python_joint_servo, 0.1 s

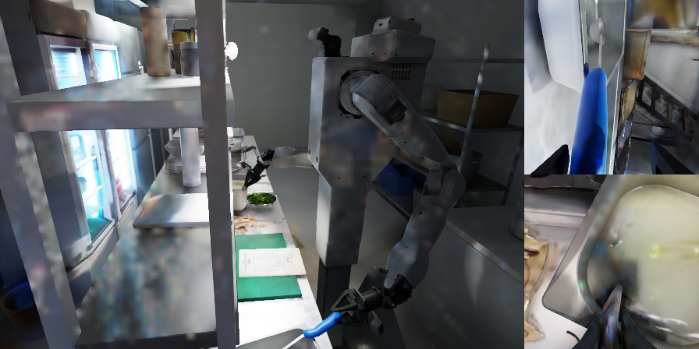R joints 23 -12 -29 103 10 -40 41, 398 -486 161, 62 7 -78, 10 -99 -1, 13. L joints -48 2 30 -91 101 25 29, 172 497 111, 96 15 -23, 22 7 97, 55. Camera 472 1241 856, -9 -94 -34, -100 10 0
right.servo_j([0.406, -0.201, -0.504, 1.794, 0.181, -0.707, 0.719])
right.gripper.move(0.013)
left.servo_j([-0.832, 0.033, 0.521, -1.590, 1.765, 0.438, 0.500])
left.gripper.move(0.055)

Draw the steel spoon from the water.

right.servo_j([0.414, -0.202, -0.515, 1.806, 0.177, -0.705, 0.725])
right.gripper.move(0.000)
left.servo_j([-0.870, 0.016, 0.518, -1.614, 1.766, 0.444, 0.505])
left.gripper.move(0.056)
